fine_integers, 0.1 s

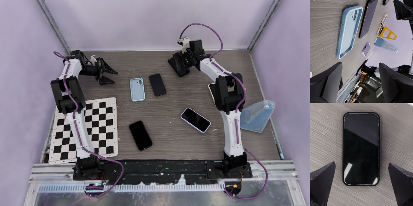R 591 -135 64, 67 36 -65, 48 -88 0, 89. L 479 249 99, 25 -82 -51, 33 -42 85, 60. Camera -162 16 953, 48 1 -87, -1 -100 -2
59124,-13474,6424,-25983,-6562,-11983,8875,47877,24924,9893,20427,5069,602,5963

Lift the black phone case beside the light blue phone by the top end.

58660,-13573,4243,-26080,-6535,-11867,8956,47862,24921,9904,20427,5069,601,5976
